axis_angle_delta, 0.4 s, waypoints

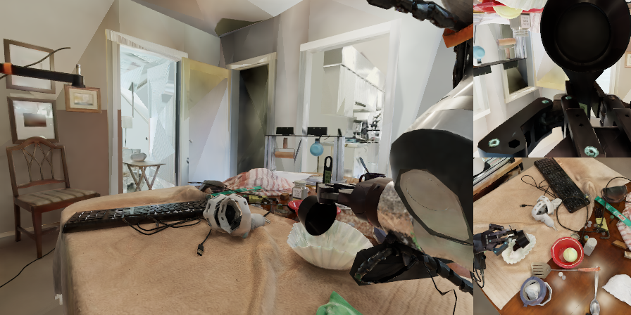R 618 -165 145, 50 86 -7, -86 51 4, 20. Camera 168 -378 244, 68 73 -9, 73 -68 2

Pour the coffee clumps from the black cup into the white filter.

position: 0.0 -0.4 -0.2; rotation: -0.01 -0.88 -0.47 0.4; gripper: 0.0
